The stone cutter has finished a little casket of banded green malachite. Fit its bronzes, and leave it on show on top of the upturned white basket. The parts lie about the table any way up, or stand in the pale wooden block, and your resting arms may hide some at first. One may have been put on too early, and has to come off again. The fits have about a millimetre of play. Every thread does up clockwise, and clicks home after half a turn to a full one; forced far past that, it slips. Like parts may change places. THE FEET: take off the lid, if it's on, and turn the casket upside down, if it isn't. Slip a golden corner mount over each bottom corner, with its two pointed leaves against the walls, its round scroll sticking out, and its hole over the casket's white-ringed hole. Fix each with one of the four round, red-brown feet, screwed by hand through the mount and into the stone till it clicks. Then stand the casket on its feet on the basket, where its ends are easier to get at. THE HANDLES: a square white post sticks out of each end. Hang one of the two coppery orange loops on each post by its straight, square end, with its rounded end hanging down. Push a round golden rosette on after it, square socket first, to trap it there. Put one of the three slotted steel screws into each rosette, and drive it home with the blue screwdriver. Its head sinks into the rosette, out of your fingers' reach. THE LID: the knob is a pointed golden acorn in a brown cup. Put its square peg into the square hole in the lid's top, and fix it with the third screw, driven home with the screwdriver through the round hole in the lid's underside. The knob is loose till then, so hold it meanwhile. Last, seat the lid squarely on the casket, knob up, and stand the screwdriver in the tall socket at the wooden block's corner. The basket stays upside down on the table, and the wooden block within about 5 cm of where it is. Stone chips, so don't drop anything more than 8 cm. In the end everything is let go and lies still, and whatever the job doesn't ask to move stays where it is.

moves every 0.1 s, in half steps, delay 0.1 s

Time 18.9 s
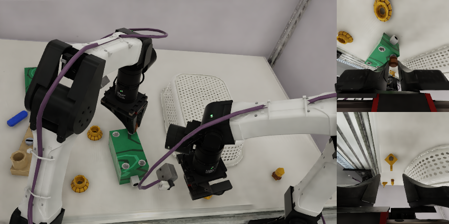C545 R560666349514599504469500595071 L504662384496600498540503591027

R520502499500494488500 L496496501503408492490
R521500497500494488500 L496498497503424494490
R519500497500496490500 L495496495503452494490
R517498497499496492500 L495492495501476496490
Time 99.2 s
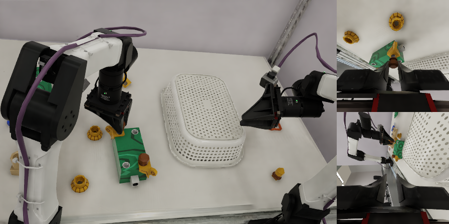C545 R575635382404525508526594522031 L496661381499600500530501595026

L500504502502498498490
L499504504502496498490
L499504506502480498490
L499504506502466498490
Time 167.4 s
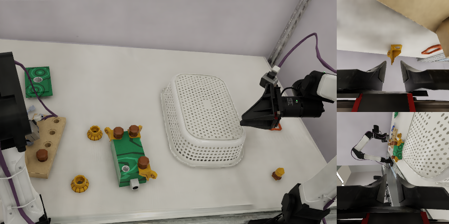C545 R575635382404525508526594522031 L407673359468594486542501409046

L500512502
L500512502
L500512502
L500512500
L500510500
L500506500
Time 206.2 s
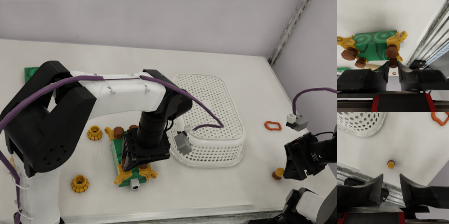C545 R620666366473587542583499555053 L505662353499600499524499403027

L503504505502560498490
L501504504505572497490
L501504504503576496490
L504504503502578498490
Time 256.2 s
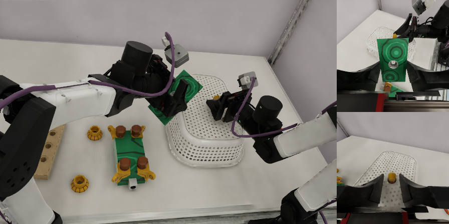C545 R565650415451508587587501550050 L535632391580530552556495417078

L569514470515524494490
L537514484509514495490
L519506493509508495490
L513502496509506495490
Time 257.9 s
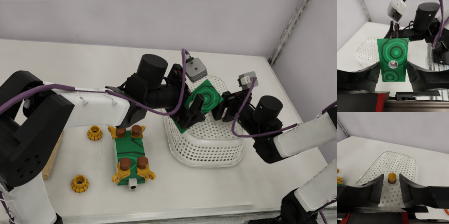C545 R565650415450507587587501550050 L546633386588522543544500410078

R500502500500500500460
R500502500500500500462
R500500500500500500480
R500500500500500500479
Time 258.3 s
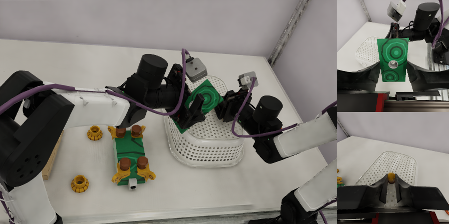C545 R565650415450508587587501550022 L546633386588522543544500410078

R500500500500500500479
R503512494490500496490
R506522489479500493490
R511520479460506494490
R516518472442512497490
R520514463418522507490
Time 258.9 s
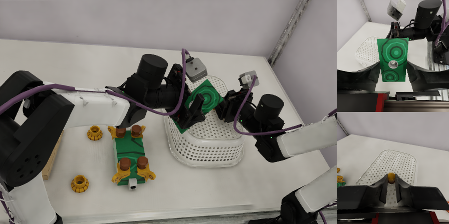C545 R565650414451514586587503549022 L546633386588522543544500410078

R523508455400532517490
R522496453393536526490
R522492447390538527490
R523492445388538529490
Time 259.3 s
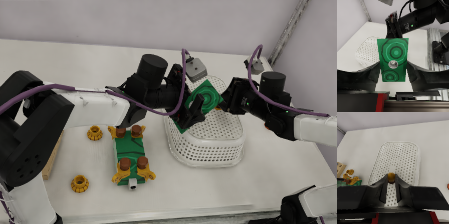C545 R567646411458542581590528532022 L546633386588522543544500410078

R517486440388536529490
R512484439388534531490
R508480438388532533490
R508482438390532533490
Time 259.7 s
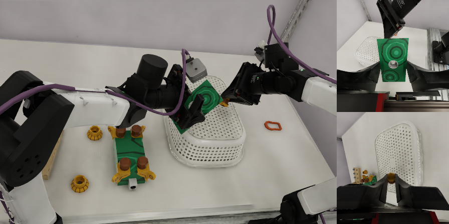C545 R570641409464571561588548496022 L546634386588522543544500410078

R505482440392532534490
R503490442392530534490
R501494441393530536490
R501496443393530536490 L514498512498496502490
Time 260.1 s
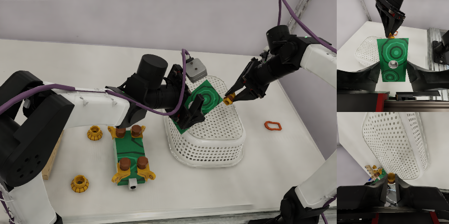C545 R573641407459588524574547453022 L546634386588522543544500410078

R501492443393530538490 L531498523498494502490
R498488449393530538490 L576486546
R497482453393532538490 L615468565
R500488462401530535490 L621466567505498495490
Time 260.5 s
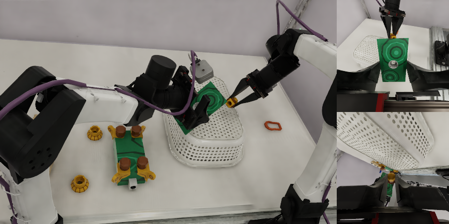C545 R575645405449586494560530426022 L552636390586526543545500411078

R502492472408530534490 L606478557505500493490
R501502480433522524490 L565498535501498494490
R498510486457514516490 L541504525
R492494487478506509490 L522490516501498494490
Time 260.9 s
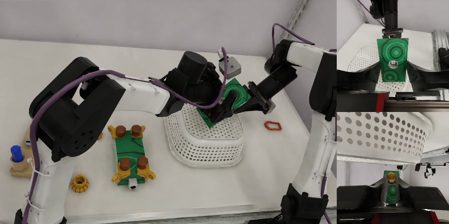C545 R578653404437572470546503411022 L568639397587527542543501410078

R488480484487504508490 L514472512504498490490
R488478484489502506490 L513458510506500489490
R488478484487502506490 L511456510506500489490
R488478484489502506490 L511458510506500489490
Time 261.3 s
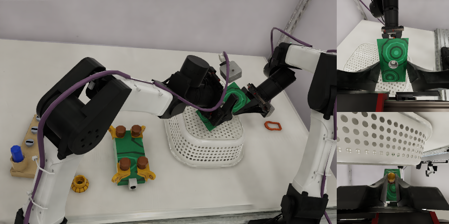C545 R578653404437571470546503411022 L568641397586528542544500410078

R488478484489502506490 L511458510506500489490
R490478484489502506490 L509462507505500491490
R494482485489502504490 L505474505503500492490
R496486487491502503490 L504486503
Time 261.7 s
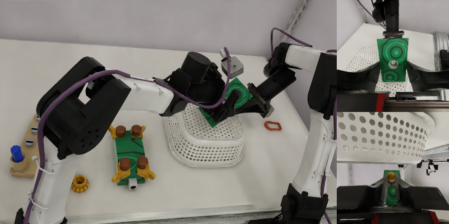C545 R577651403435569468545501411022 L570636399587524543544500410078

R499490492 L502492500
R499494496 L500494500
hold
hold
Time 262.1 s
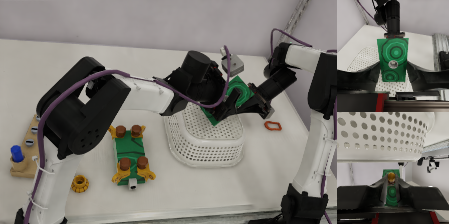C545 R577650402434567467544499410022 L570636399587523543544500410078

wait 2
L500500500
L502500502
L508506503
L511512506
L515518506
L517530505
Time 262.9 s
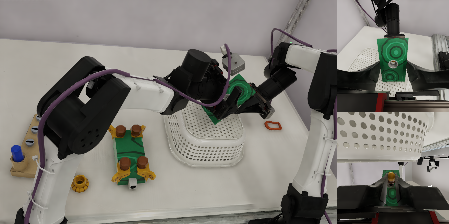C545 R577650402434567467544499410022 L571634399588522543544500410078

L514534502
L512530500
L509520497
L508514499
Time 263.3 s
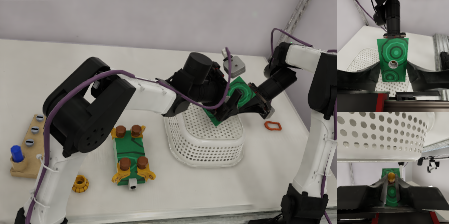C545 R577650402434567467544499410022 L572637400588522543544500410078

L506514499
L506514499
L506516499
L504516499
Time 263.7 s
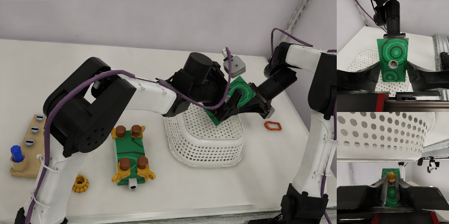C545 R577650402434568467544499410022 L572637400588522543544500410078

L504516499
L502512500
L500506500
hold
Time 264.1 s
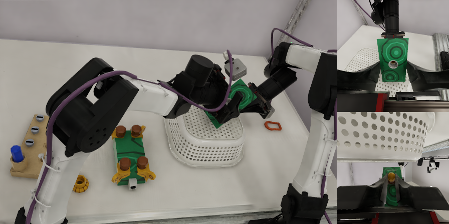C545 R577650402434568467544500410022 L573639399588523542543500410078

hold
hold
hold
hold
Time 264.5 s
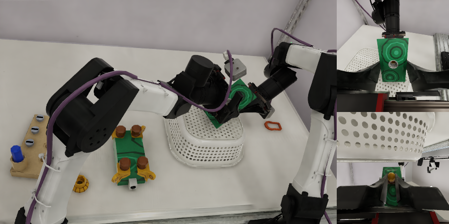C545 R577650402434568467544500410022 L573639400588523543544500410078

L500500500
L502500500
L504504503
L505506505
L507506507
L507506507
L505504505
L504502503
hold
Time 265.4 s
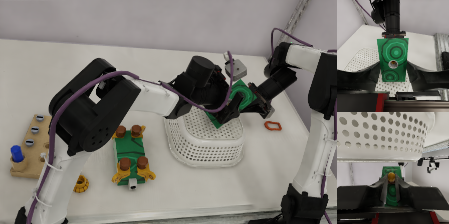C545 R577650402434568467544500410022 L574640400588523542544500410078

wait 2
L504504503
L506506503
L504504503
hold
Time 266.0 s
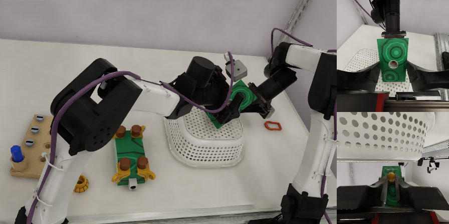C545 R577650402434568467544500410022 L574640400588523542544500410078

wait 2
R500502500 L502502502
R500506502502500500490 L502502502
R502514502 L502508502
R500520502 L502514502502500498490
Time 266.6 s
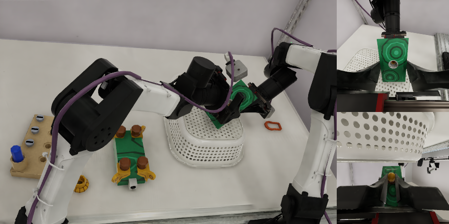C545 R577651403434568468544500410022 L575641401588523542544500410078

R500522500 L502518502
R500522500 L500520500
R499518496 L498518498500500500490
R497514493 L496516497
